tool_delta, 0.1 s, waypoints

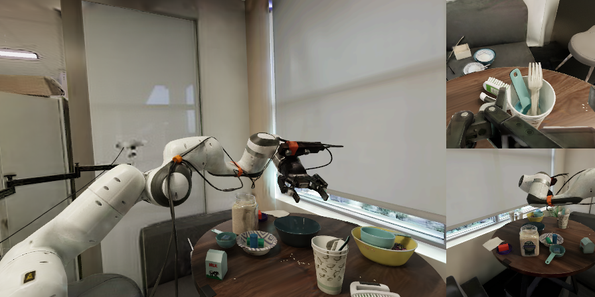R 257 193 627, 14 49 -86, -98 -3 -18, 88. Camera 416, 0 5 100, 100 4 0

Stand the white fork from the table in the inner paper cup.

done
